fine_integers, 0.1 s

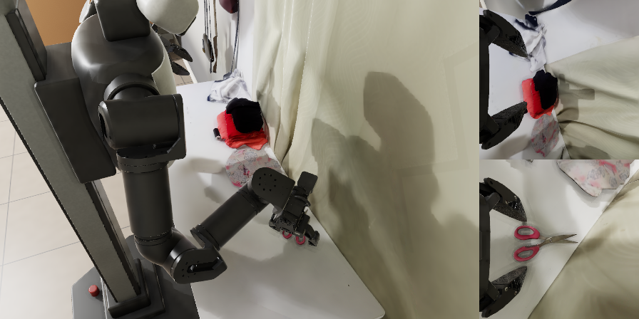R 366 -251 -4, 24 19 -95, 64 -77 1, 92. L 264 450 232, 75 -31 -59, -39 -92 -1, 92. Camera -14 -755 931, 26 67 -70, 93 -37 0
36563,-25121,-442,-28288,-10339,-4529,9240,26421,44972,23169,26052,-5362,13276,9240

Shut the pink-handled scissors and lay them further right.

36569,-25107,-447,-28290,-10306,-4510,9177,26421,44972,23169,26052,-5362,13276,9240
